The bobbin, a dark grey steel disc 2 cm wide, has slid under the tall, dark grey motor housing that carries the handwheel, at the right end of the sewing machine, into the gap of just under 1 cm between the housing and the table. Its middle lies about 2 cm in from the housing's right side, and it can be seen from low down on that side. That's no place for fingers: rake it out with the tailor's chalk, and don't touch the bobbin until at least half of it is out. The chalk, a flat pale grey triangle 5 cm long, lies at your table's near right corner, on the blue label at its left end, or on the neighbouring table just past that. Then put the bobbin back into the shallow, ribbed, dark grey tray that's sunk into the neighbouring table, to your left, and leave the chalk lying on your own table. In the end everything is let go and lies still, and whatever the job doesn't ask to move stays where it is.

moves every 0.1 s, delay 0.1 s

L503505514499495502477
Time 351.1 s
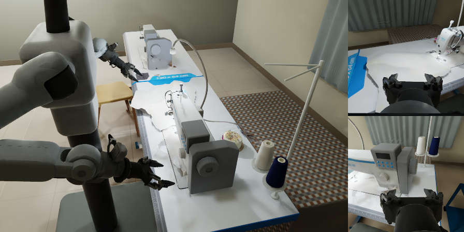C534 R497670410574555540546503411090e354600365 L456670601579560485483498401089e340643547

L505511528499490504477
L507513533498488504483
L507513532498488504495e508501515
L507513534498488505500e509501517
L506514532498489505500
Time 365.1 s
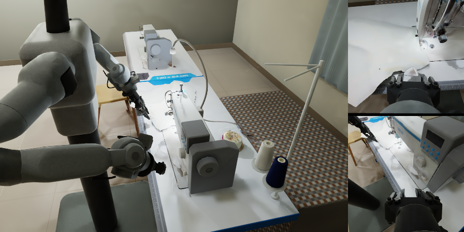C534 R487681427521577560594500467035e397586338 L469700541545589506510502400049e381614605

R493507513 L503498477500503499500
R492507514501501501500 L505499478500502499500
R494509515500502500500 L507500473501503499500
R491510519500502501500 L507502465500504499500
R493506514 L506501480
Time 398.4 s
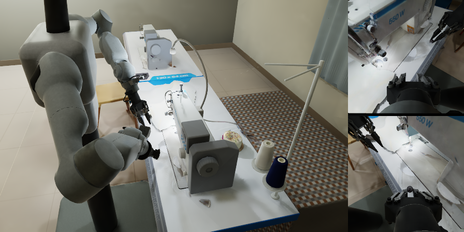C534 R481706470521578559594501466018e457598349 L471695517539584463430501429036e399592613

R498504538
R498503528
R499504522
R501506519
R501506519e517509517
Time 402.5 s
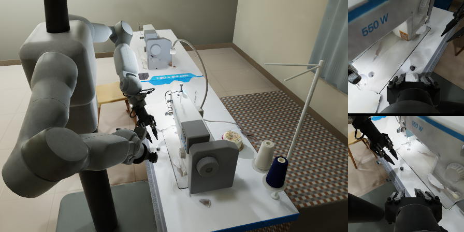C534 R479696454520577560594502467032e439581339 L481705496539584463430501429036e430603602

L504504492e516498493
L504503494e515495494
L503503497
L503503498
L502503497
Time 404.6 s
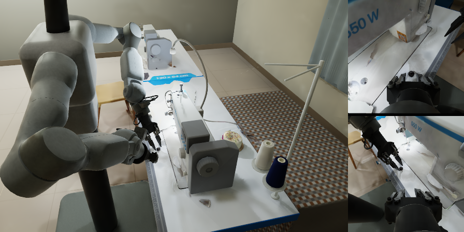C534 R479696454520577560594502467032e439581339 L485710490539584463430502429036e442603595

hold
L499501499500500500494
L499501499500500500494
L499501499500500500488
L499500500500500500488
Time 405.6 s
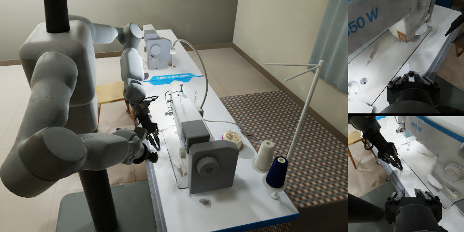C534 R479696454520577560594502467032e439581339 L485711490539584463430502429018e442603595

L500500500500500500494
L500500500500500500494
L500500500500500500504
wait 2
L489485513
L478469526
L479472531500498500500
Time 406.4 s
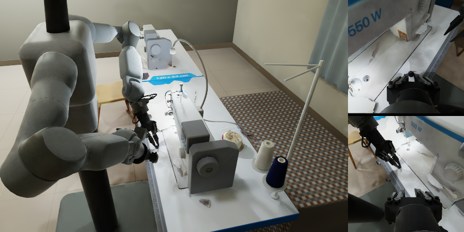C534 R479696454520577560594502467032e439581339 L481706496540584464430502428018e436600599

L484482529499496500500
L487489530499495500500
L490492532500495500500
L491494533500495500500
L492496535500495500500
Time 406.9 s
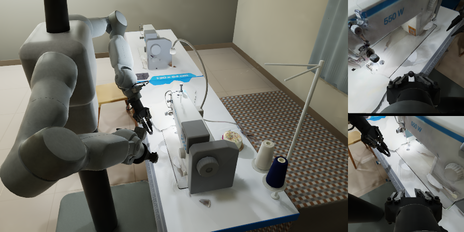C534 R479696454520577560594502467032e439581339 L475700513542584467436501423018e417591610

L495498523500496500500
L495498523500496500500e469495506
L494496529500495500500e459493506
L492497537500493500500
L496497523500496499500
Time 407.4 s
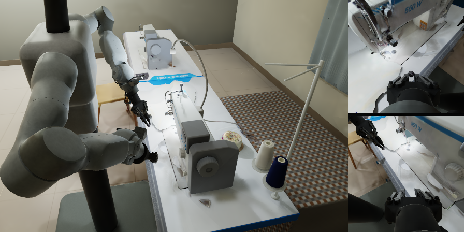C534 R479696454520577560594502467032e439581339 L471699528545584470443501418018e399586614

L496499524500495500500
L496498530500494500500
L495499538501492500500
L498500526500494499500
L497500526500494499500
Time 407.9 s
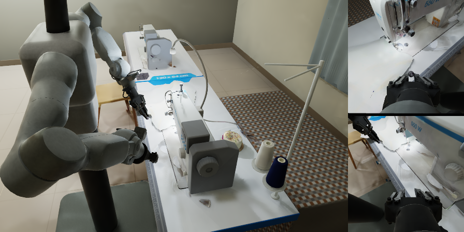C534 R479696454520577560594502467032e439581339 L468698542548584475452501412018e383582614

L496500533500492500500
L496501540501491500500
L499500527501494500500
L499499527501494500500
L498499532500493499500
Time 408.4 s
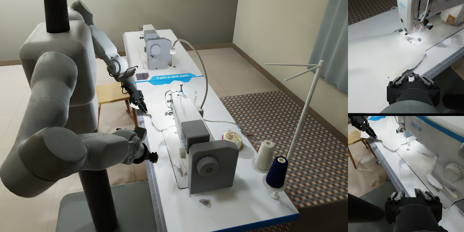C534 R479696454520577560594502467032e439581339 L466699555550585480462501407018e371579611

L496500541500491499500
L499500529501494500500
L499499528501493500500e492492497
L498499532500492499500e491490496
L494501541501491500500
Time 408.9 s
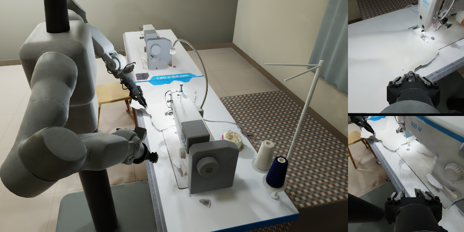C534 R479696454520577560594502467032e439581339 L464699571553584487475501403018e363576609

L497501529501494500500
L498500528501494500500
L497499532500493500500
L496499541500491500500
L499499529501494499500
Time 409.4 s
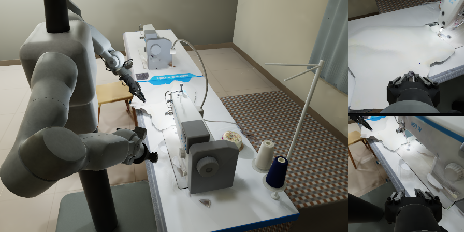C534 R479696454520577560594502467032e439581339 L460699587553585494487500401018e358573607

L499499529501494499500
L497499533500492500500
L495500542501490500500e497493498
L498499528501494499500e501494500
L496500528501495500500
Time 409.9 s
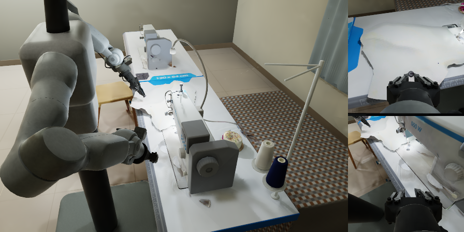C534 R479696454520577560594502467032e439581339 L459699602554584501499501400018e355572605

L496500533500493500500
L495500542501491500500
L498499529501493500500
L498498529501493499500
L497498533500493499500
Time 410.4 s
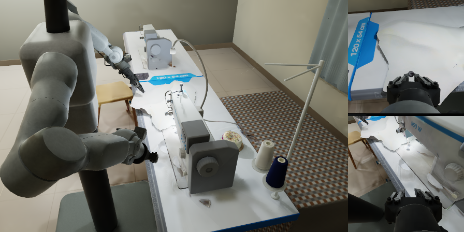C534 R479696454520577560594502467032e439581339 L456700616553584507511501401018e355571605

L495499541501491500500
L497499530501494500500e504497502
L498498528501494500500e506496502
L496500533500492500500
L495500540500491500500
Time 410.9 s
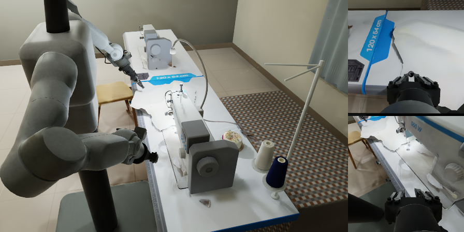C534 R479696454520577560594502467032e439581339 L453700632552584514524501403018e355570605

L497499529501494500500
L498498528501494499500
L497499532500493499500
L495499540501492500500
L497500528501494500500
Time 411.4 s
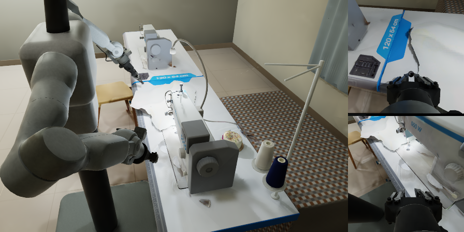C534 R479696454520577560594502467032e439581339 L451700648550584520536501407018e357571606

L498499528500494500500
L496500533500492500500
L495499541501491500500
L497499528501494500500e510499504
L497501527500495500500e512500505
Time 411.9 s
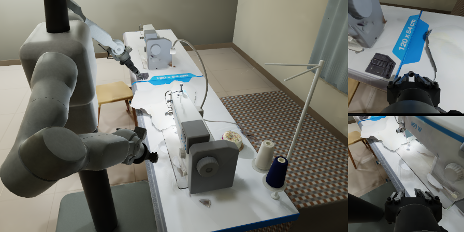C534 R479696454520577560594502467032e439581339 L448700663547584526547502412018e361573608

L496504532500495500500
L495503541501493500500
L495502528501495500500
L495505527
L496508531
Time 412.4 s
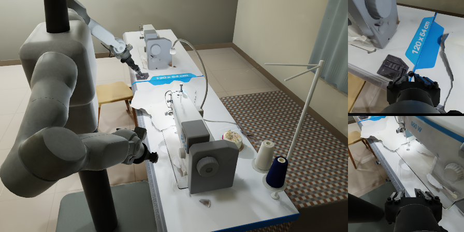C534 R479696454520577560594502467032e439581339 L447702676545584529553501415018e367575610

L495509537
L494506529
L495506524
L497507521
L497507519
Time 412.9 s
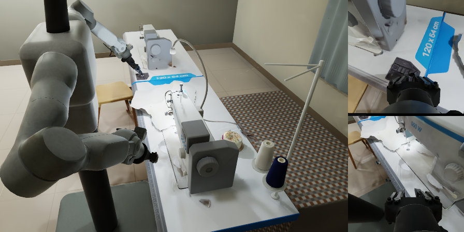C534 R479696454520577560594502467032e439581339 L446706688545584529553501415018e375580612

L497505516
L497504513
L499503510
L499504507
L499504504
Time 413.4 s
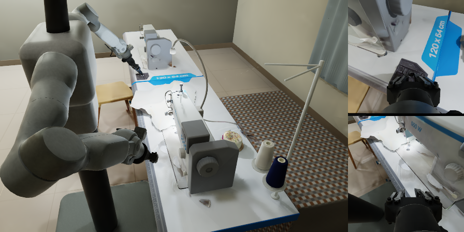C534 R479696454520577560594502467032e439581339 L445708694545584530553501415018e380583613

L500505502
L500505502
L501505502
L500504502
L500502501500500500514
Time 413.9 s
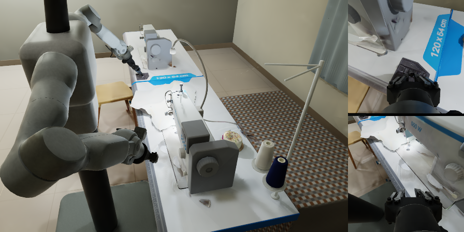C534 R479696454520577560594502467032e439581339 L445711694545584530553502415018e382584613

L500501501500500500513
L500500501500500500510
hold
hold
hold
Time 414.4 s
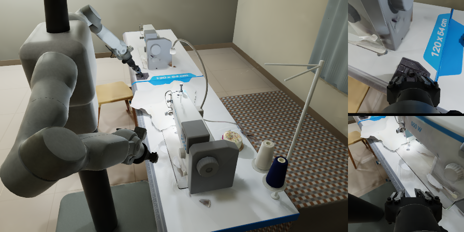C534 R479696454520577560594502467032e439581339 L445711695545584530553502415029e381583613

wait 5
L500490499
L499480498
L495469495
L492466489
L488462485
L488460483
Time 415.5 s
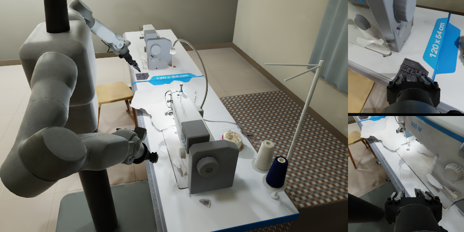C534 R479696454520577560594502467032e439581339 L438697692543585530554503416029e370577611

L495475489
L504491494
L506499496
L503498499
L502498500
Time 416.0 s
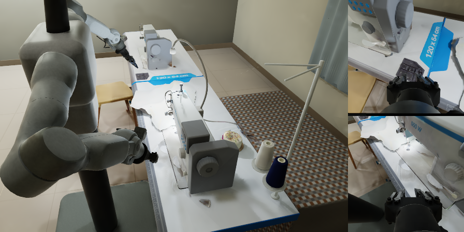C534 R479696454520577560594502467032e439581339 L437691689544585530553502415029e362573608

L502499500
hold
hold
hold
hold
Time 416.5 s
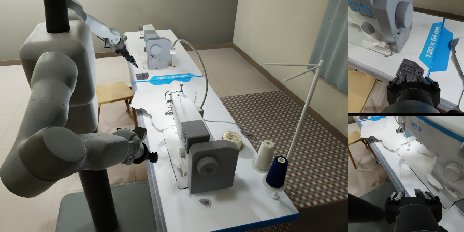C534 R479696454520577560594502467032e439581339 L437691689545584530553501415029e362573608

hold
hold
hold
hold
hold
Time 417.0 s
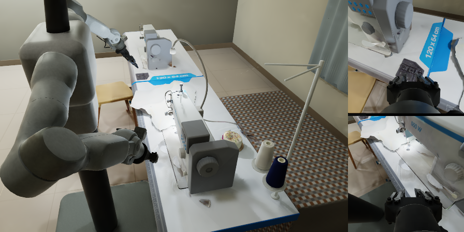C534 R479696454520577560594502467032e439581339 L437691689545584530553502415029e362573608

hold
hold
hold
hold
hold
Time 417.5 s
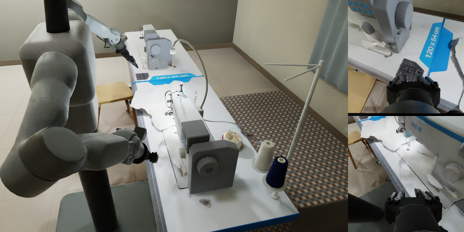C534 R479696454520577560594502467032e439581339 L437691689545584530553502415029e362573608

done
